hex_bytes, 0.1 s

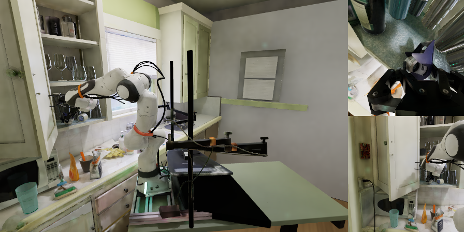R -751 312 1213, -64 74 20, 0 -27 96, 60. Camera 715, 0 23 97, 100 0 0

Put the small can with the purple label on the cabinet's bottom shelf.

800800800800800800C4E
